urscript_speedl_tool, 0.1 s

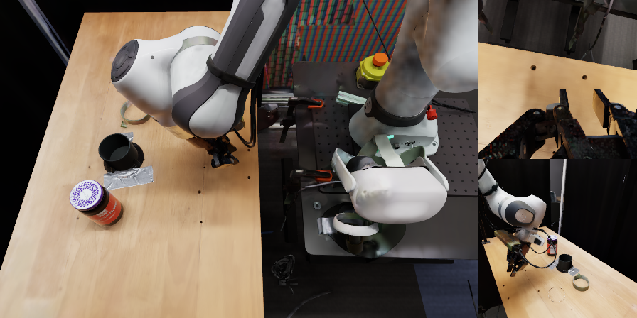R -23 640 339, 44 90 1, 17 -7 -98, 32. Camera 725, -1 89 46, 100 1 0

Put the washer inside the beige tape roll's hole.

speedl(in_tool([0.076, 0.072, 0.041, -0.09, 0.10, 0.24]), a=5)
rq_move(161)
